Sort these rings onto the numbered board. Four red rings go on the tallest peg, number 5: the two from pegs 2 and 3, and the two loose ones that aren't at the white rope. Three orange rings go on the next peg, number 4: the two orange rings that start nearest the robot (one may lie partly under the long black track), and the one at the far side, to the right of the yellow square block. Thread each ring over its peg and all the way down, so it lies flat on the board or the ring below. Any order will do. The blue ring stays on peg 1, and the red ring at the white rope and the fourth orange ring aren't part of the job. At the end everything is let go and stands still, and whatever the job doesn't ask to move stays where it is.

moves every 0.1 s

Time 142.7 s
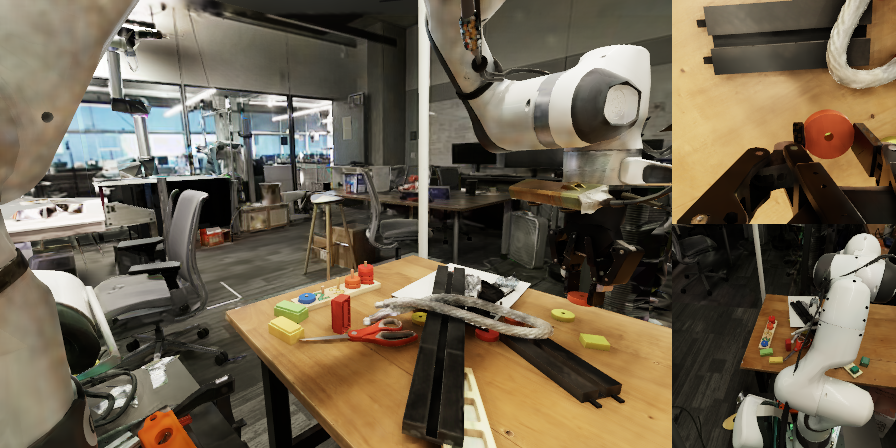C512 R595560372498600500484500599036e497446324

R466499523501494498490
R474498519501495498490
R472497521500495498490
R471497523500495498490
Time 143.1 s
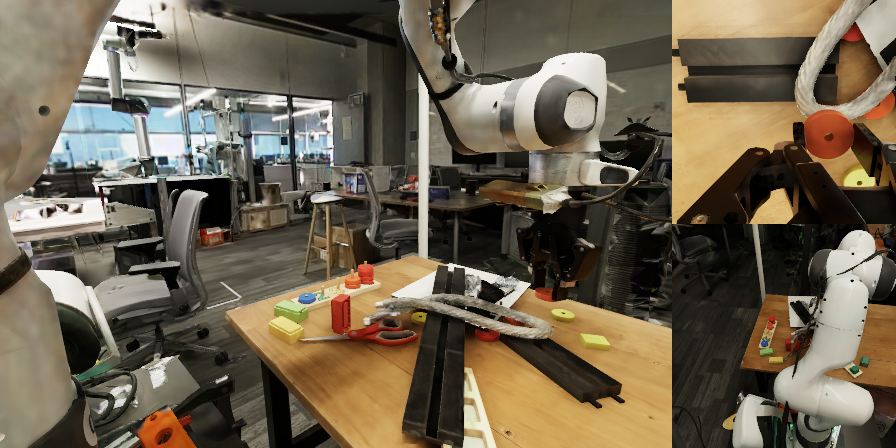C512 R585560378498600500479500598036e492442325

R467497526501494498490
R476497521501496498490
R475497521501495498490
R474496522501495498490
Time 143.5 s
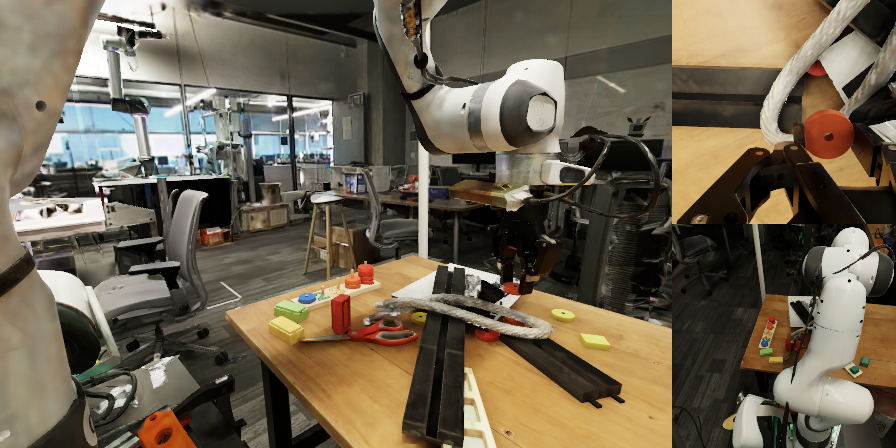C512 R575560385498600500474500597036e488438326

R469497526501494498490
R477496521501496498490
R475496523501496498490
R474496524501495498490
